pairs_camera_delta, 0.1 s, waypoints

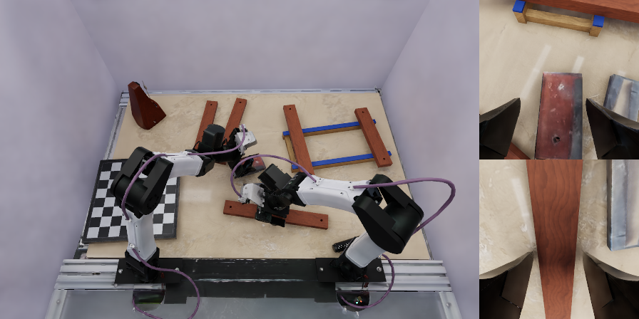R 116 179 982, -31 42 85, 16 -86 48, 67. L 32 -7 1047, 83 -7 56, 37 81 -45, 86. Camera 963, -3 -51 -86

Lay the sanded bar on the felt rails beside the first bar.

R: position x=+2 y=+2 z=+1 rotation rx=-0.2 ry=-0.2 rz=-0.3 grip=-51 | L: position x=-38 y=-82 z=-2 rotation rx=-7.7 ry=-16.3 rz=-18.7 grip=-10
